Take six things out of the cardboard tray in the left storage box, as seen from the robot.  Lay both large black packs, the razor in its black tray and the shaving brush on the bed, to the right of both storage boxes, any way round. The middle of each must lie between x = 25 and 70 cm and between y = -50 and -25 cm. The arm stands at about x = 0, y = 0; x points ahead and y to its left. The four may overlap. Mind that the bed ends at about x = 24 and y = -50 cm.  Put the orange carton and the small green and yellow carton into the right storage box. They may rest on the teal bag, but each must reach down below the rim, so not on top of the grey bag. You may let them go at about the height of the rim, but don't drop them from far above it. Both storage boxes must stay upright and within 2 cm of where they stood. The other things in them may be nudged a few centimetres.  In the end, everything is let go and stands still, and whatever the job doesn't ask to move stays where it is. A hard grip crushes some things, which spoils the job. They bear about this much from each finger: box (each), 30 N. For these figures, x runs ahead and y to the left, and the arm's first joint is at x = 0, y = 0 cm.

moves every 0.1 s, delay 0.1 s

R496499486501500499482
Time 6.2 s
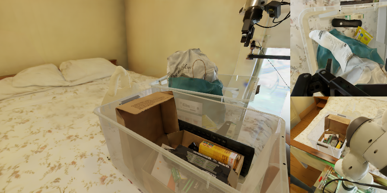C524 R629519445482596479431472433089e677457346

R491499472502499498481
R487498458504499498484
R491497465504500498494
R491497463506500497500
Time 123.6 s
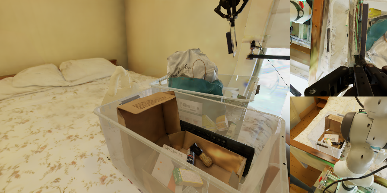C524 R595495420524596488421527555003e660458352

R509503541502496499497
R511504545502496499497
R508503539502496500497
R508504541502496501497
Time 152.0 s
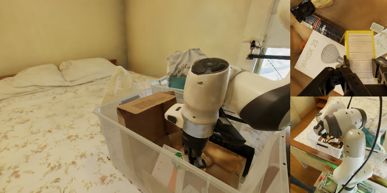C524 R534602335503599516508516402038e628469342

R500503498497499498500
R498502498497499498500
R496501498
R496501498
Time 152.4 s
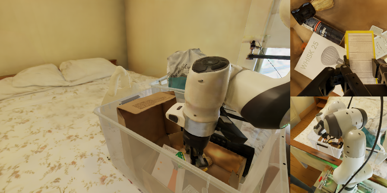C524 R536602336504599515509515401038e629469342

R495500498
R495501498
R495501498
R497501499
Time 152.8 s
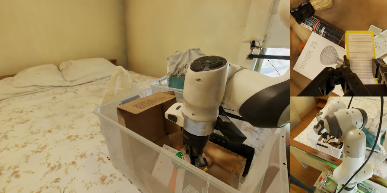C524 R535602335504599514509513401038e629469343

hold
hold
hold
hold
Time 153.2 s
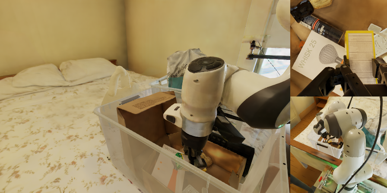C524 R534602335505599514509513401038e628469343

hold
R498475502500500502500
R496450504500500504500
R500428508500499505500
R506415511500498505500
R517413517500498504500
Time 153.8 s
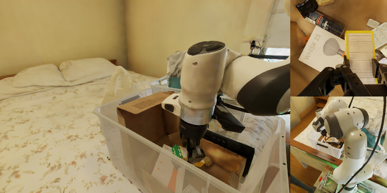C524 R532591336502599513509512401038e633466342

R525417521500497503500
R534426528500497502500
R540434532501497501500
R547444538501496501500
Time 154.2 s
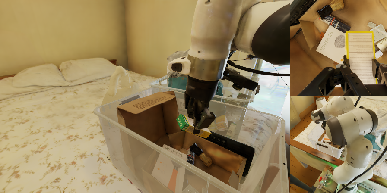C524 R536566341500599512512512401038e649460340

R551450542500496501500
R550461542500497501500
R547470539500497501500
R544477535500497501500
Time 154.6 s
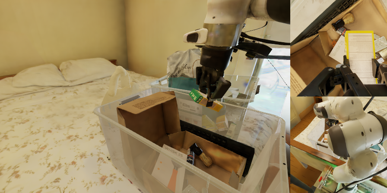C524 R547551353500599512516512402038e664457338

R533486524
R532489525500498502500
R534490527500498502500
R538488532500497501500
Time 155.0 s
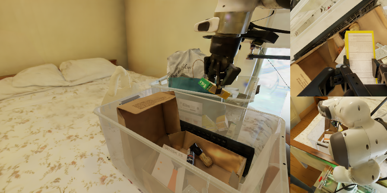C524 R556545361500599512519512403038e673457337

R531490526
R532491528
R533492529500498502500
R537493534500497502500
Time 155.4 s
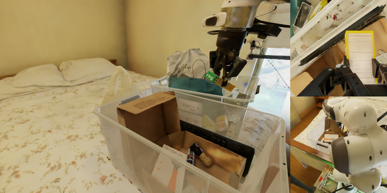C524 R564542368500599511522511403038e680457335

R531495528
R533496529501498502500
R534497531502497501500
R538497535502497501500
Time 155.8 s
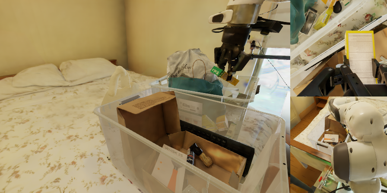C524 R572539376499600510524510403038e686458334

R531498530502497501500
R533500532503497501500
R534501534503497501500
R538502538503497500500
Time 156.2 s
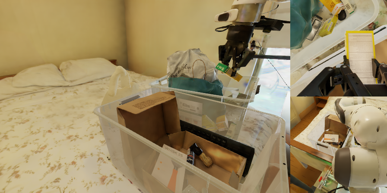C524 R580538385499600509527509404038e691459333

R532502531503497500500
R532505531502497500500
R533508532502497500500
R537511536502497500500
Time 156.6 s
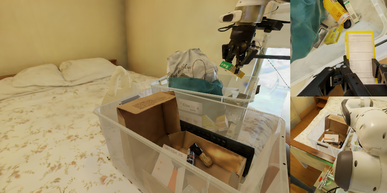C524 R588538393499600509530508405038e695460333

R531510529502497500500
R530514529502497501500
R530518529502497501500
R532522533502496501500
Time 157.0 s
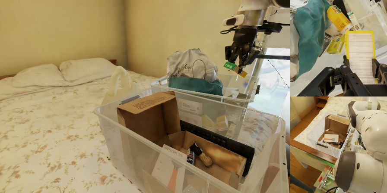C524 R597541401500600507532506406038e697461332

R526520528503497501500
R523525527503497501500
R522530525503497501500
R523535527502497501500
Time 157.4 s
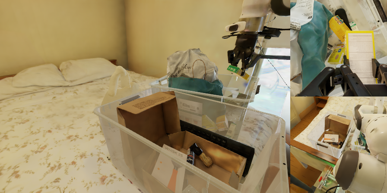C524 R605546408502600505534504406038e698461333

R519532524502497501500
R517537524502497501500
R514541524503497501500
R514546524503497501500
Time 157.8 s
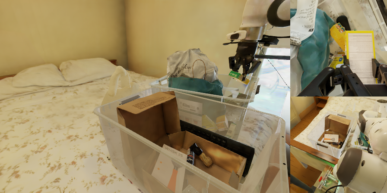C524 R612554414502600504536503407038e698461334

R512541520502498501500
R508538517502498501500
R505534515503498502500
R503531513504499502500
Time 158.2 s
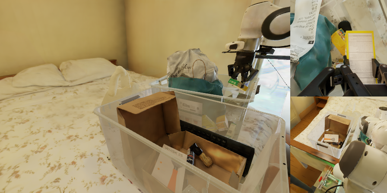C524 R615565418502600503537502407038e695460336

R502528512504499502500
R502524510503499502500
R502521509503498502500
R501518509503498502500
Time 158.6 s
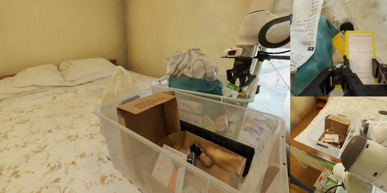C524 R616571420501600503537502407038e692459338

R501517508503499502500
R501516508503499501500
R501516507503499501500
R501515507504499502500
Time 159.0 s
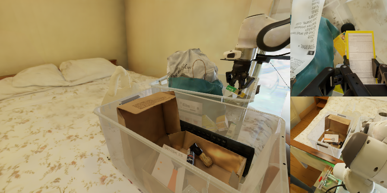C524 R616574421502600503537502407038e690458340

R501512506504498502500
R501509505503498502500
R501507505503499502510
R500506505503499502510
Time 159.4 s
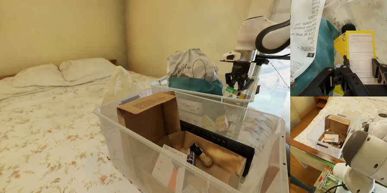C524 R616576421502600503538502407039e689458341

R500506505503499502508
R500506503503499501500
R500505501
R499503500
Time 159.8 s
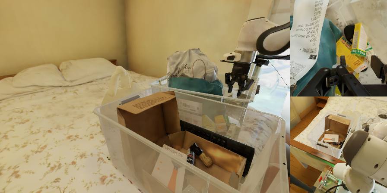C524 R617577423500600505539505408048e689458341

hold
hold
hold
hold
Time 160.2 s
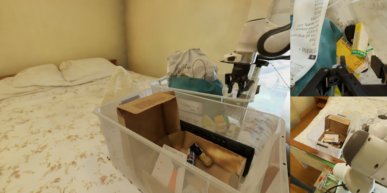C524 R616578423500600506539505408048e689458341

hold
hold
hold
hold
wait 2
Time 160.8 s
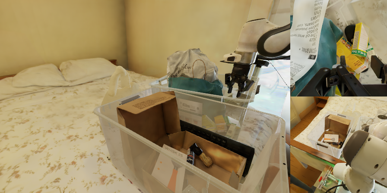C524 R616578423500600506539506408048e689458341

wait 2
R496475504501501502500
R491450507503502504500
R489428504503504504500
R489415498503505503500
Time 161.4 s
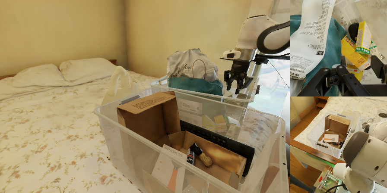C524 R614572425498600509537509408048e691459340

R488414487501508502500
R487418480500509501500
R481427470498513500500
R475435464497515499500
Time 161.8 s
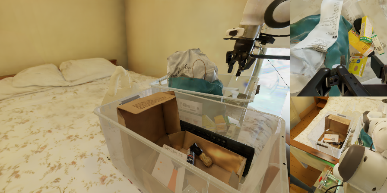C524 R611547425497599514529514405048e697461334

R470452459496517498500
R469466457496517497500
R472478460496516497500
R471489461496516496500
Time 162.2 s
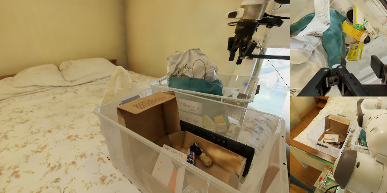C524 R602533415499599515513515402048e697461331

R470497460495517496500
R470501461495517496500
R469506460496517496500
R469509460496517496500
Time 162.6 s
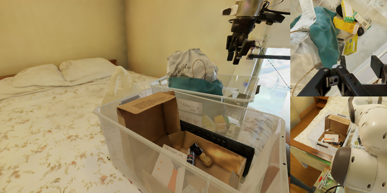C524 R594532406503599514496514401048e693460331

R468511459496517496500
R478508469496512497500
R478510469497512497500
R477512468497514497500
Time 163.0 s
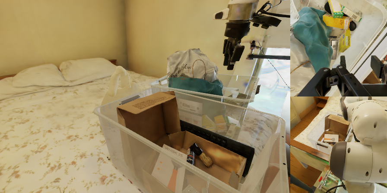C524 R585535397507599514482515403048e687458332

R472515463497515497500
R476512469497512498500
R475515469498512498500
R473518469498513498500
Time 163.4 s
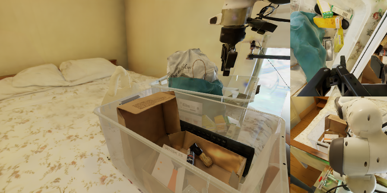C524 R579539389510599514469516406048e681457333

R469521466499514498500
R473518472498511499500
R472520472499511499500
R471523472499512499500
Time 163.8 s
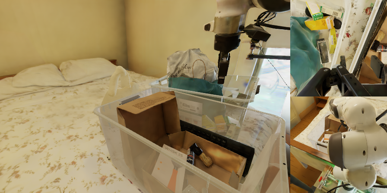C524 R572545382513598514458519411048e675457335

R469526468499514499500
R474521473499511499500
R475524473499510498500
R475527474500511498500
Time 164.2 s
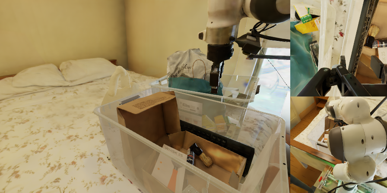C524 R565552375515598515448521417048e668457337

R473531473501512498500
R478526478501509498500
R479529480502509497500
R479531481503509497500
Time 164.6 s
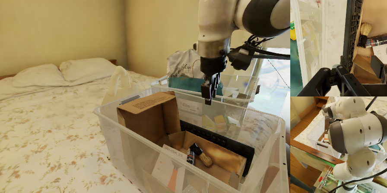C524 R559560368518597514439522424048e659457340

R478536479504510497500
R481530482503508497500
R482533483503507497500
R483536485504507497500
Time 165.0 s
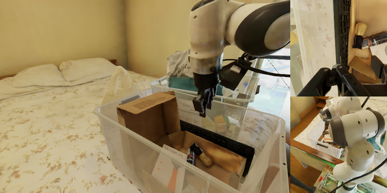C524 R554570363521596517433527431048e650459343

R483538485504507497500
R486533486503505497500
R488530489503504497500
R490526493503503498500
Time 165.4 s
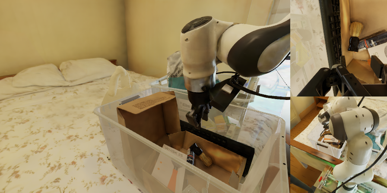C524 R550580359525595520429532437048e641462345

R492522494503502498500
R494519495
R495515495
R495512496501501499500
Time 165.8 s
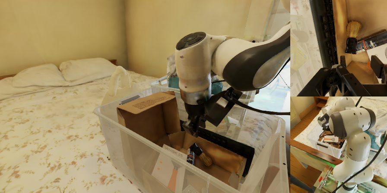C524 R549587358526594523428535440048e636465347

R495510496
R496510496501501499500
R496510496
R496510497501500498500
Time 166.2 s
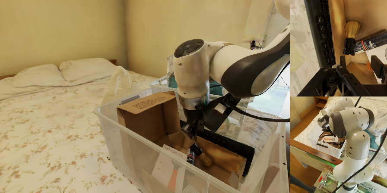C524 R548591358527593524428536441048e633466347

R497507497
R497504498
R498501498
R498500499
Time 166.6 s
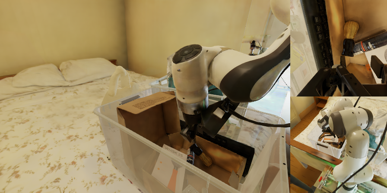C524 R547593357528593525428537442048e631468348

hold
hold
hold
hold
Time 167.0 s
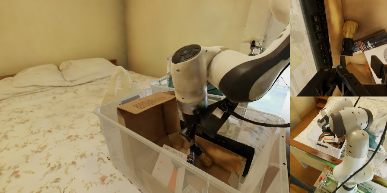C524 R547593357527593525428537442048e631468348

R502499499
R503498499
R503498499
R502498499
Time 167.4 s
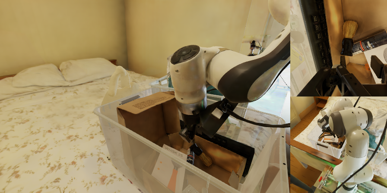C524 R547593357528593525428537442048e630468348

R501499499
R501499499
hold
hold
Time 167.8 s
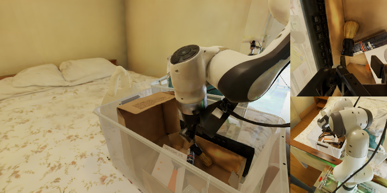C524 R547593357529592525428538442048e630468348

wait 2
R506513500500501498500
R512527501500501496500
R517540502501501494500
R515536502502501495500
R514540504503501496500
R513541506504501497500
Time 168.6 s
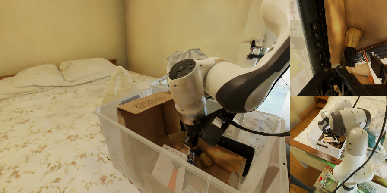C524 R551602357535590525431543442048e626471350

R512541506504501498500
R509536505503501499500
R507532506503500501500
R505527508503500502500
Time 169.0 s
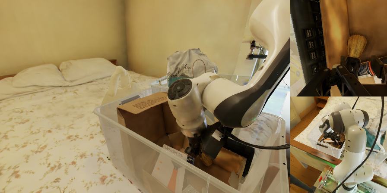C524 R556612358540588527433548443048e621475351

R504523509503500503500
R503519508502500504500
R502516507502500504500
R502514506502500504500
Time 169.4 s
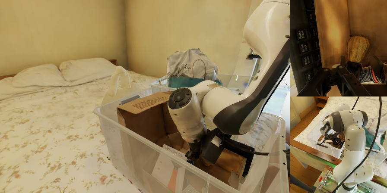C524 R557617360541587528434549443048e618478352

R502514506502500504500
R501514506502500505500
R501512505502500504500
R500512505502500504500
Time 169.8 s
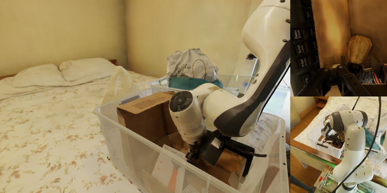C524 R558620361540587528434549443048e617478352

R500512505502500505500
R500511505502500505500
R501509504501501504500
R502507503501501503500
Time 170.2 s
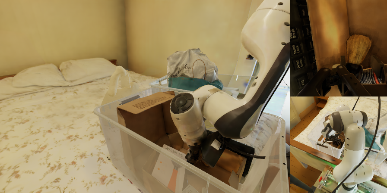C524 R558621361539588529433548443048e617479353

R502506503501501503500
R502506503501501503500
R502506503501501503500
R502505503
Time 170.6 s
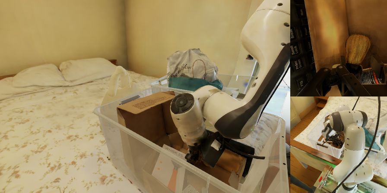C524 R557622362538588529432548444048e617479352

R503503503
R503501503
R503501503
R503501503
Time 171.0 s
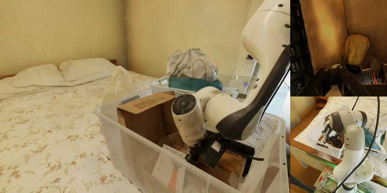C524 R557623362537588529431547444048e617479352

R503501503
R503501503
R503501503
R503501503
R503501503
R503501503
R503501503
R503501503500500500460
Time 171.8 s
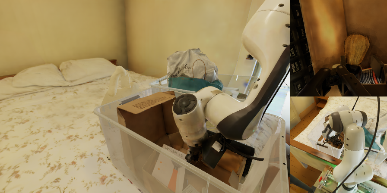C524 R557623362536588529431547444048e617479352

R503501503500500500460
R502501502500499500460
R499504499499499500464
R499505498499499499468
